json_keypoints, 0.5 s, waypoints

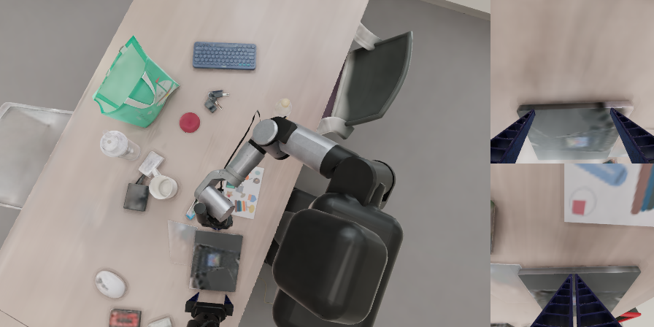R 295 70 36, -8 30 -95, -96 -27 -1, 6. L 214 312 34, 7 -20 -98, 95 30 1, 103. Camera 235 -64 1186, 5 -12 -99, -92 -38 0
{"right": {"points": [304.4, 34.2, 149.8, 307.7, 74.0, 35.9, 283.0, 67.0, 35.7]}, "left": {"points": [205.8, 335.3, 151.4, 272.9, 330.4, 34.7, 156.0, 293.1, 33.5]}}

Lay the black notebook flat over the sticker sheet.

{"right": {"points": [300.7, 36.5, 130.2, 303.1, 76.1, 16.3, 279.3, 69.3, 16.1]}, "left": {"points": [211.6, 316.5, 133.1, 278.2, 312.1, 15.8, 161.0, 273.7, 15.5]}}
